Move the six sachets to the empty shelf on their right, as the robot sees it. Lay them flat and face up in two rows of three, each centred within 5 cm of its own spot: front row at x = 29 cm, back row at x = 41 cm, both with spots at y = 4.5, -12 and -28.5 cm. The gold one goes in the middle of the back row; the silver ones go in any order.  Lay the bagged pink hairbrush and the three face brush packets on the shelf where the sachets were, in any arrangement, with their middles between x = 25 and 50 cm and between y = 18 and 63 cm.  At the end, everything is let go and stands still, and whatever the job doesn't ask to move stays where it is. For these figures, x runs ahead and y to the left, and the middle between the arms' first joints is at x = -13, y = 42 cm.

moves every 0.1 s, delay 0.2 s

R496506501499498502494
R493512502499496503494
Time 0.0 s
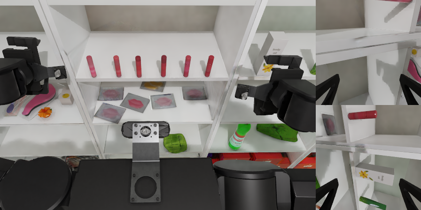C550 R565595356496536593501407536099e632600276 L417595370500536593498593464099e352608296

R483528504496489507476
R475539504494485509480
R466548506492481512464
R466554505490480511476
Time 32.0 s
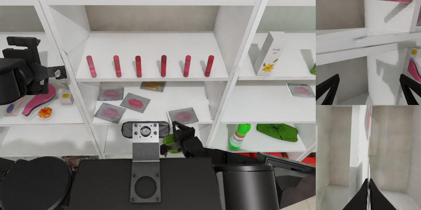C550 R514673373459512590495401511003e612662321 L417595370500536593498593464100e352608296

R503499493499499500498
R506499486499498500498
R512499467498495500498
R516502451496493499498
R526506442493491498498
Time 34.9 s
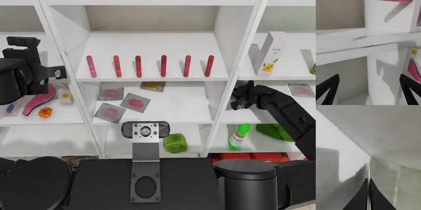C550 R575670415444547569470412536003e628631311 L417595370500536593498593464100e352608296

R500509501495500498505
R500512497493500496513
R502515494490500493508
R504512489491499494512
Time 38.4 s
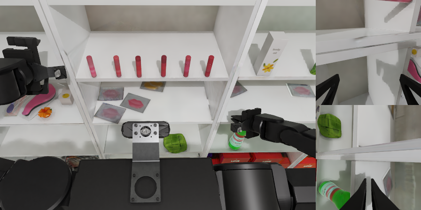C550 R568669375453557568498423564004e632601293 L417595370500536593498593464100e352608296

R425497493494500512500
R428490509498501511500
R432486517501502510500
R432489520501503511500
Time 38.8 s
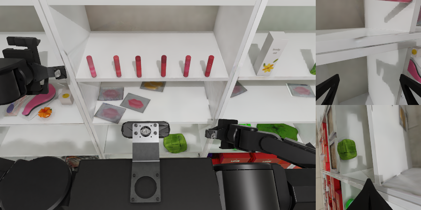C550 R545673366452563562510434575000e631619300 L417595370500536593498593464100e352608296

R432492520499503511500e456583554
R433495521498504510500e445576554
R435496527499506510500
R438495533499507509500
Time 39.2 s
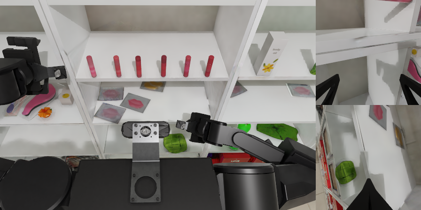C550 R519671371450559563522439576000e618651319 L417595370500536593498593464100e352608296

R437500531497506509500
R439501534497506508500
R441503535495507508500
R447503542494508507500
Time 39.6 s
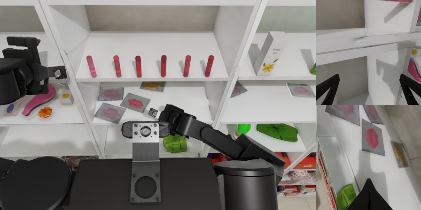C550 R495670381449555565537445575000e593671335 L417595370500536593498593464100e352608296

R452505545492507506500
R469505548491507503500
R481505547490506502500
R492501537494506501500
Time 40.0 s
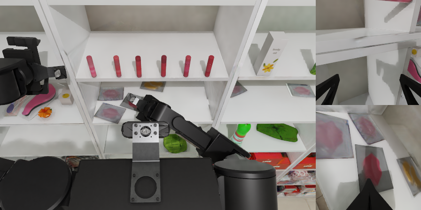C550 R476673394449557564548457577000e571678345 L417595370500536593498593464100e352608296

R496497528498505501500
R495495513
R496493508
R496490506
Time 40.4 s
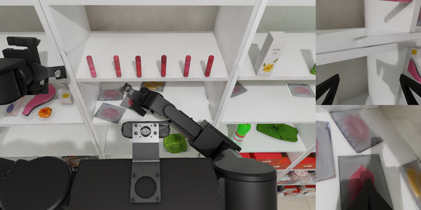C550 R472676404452563561553465577000e564676350 L417595370500536593498593464100e352608296

R496490506
R496490506
R497493504
R499497502
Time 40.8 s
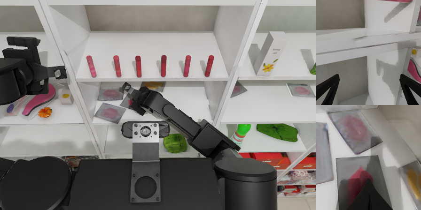C550 R472675405452563562553465577000e563675350 L417595370500536593498593464100e352608296

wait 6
R500502501
R500503501
R501508501
R501513501
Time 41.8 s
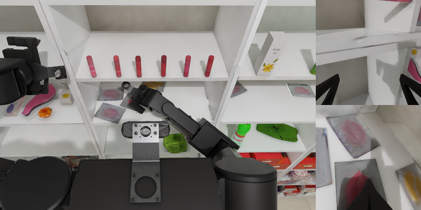C550 R471674406452562562554464577000e563675351 L417595370500536593498593464100e352608296

R502518500
R503522500
R503522498498500498500
R504521496497500498500
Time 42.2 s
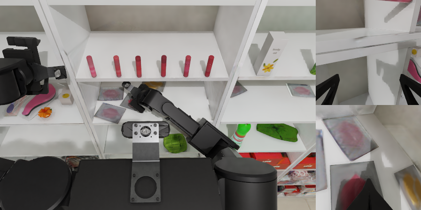C550 R471675408451560564554464576000e563675351 L417595370500536593498593464100e352608296

R503516495497500498500
R503514494
R503514494
R503513495
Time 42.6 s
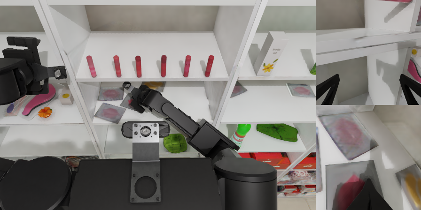C550 R471677409451560564555465576000e563675350 L417595370500536593498593464100e352608296

R505513493
R507512491
R513512486499498498500
R517512483499498498500
R523512479498498498500
R525512476497497498500
R529512474498497498500
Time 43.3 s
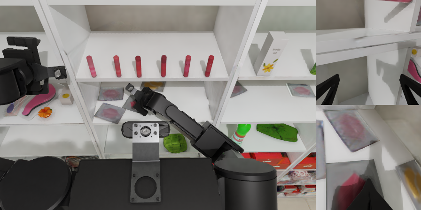C550 R475677405450559563553463576000e568676348 L417595370500536593498593464100e352608296

R531512474498497498500
R532512471498497497500
R533512471498497497500
R532512470498496498500
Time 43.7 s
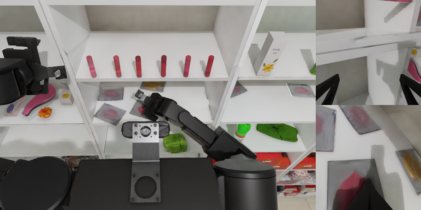C550 R484677397447559561549463579000e579676341 L417595370500536593498593464100e352608296

R532512471498497497500
R529512473497498497500
R525512475497497497500
R518512482497498497500
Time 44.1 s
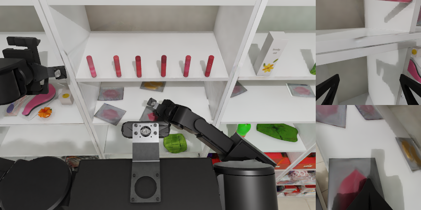C550 R495677388445558559545462580000e591674334 L417595370500536593498593464100e352608296

R514512487497499497500
R508512491497500498500
R506512493497500498500
R504512495497500498500
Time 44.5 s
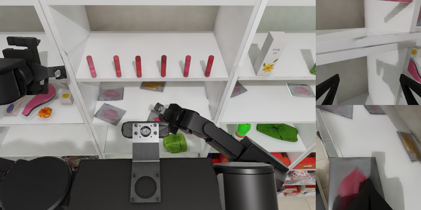C550 R500677383443559558543461582000e598672329 L417595370500536593498593464100e352608296

R504512496497500498500
R504512495497500498500
R504512495497501498500
R504512495497500498500
R504512495497500498500
R504512498497500498500
R503512500497500498500
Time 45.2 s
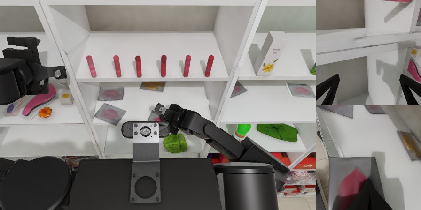C550 R501677383443559558543461582000e598672329 L417595370500536593498593464100e352608296

R502512505497501498500
R501512510497501498500
R501512511497501498500
R501512511497501498500
R502509506497501497500
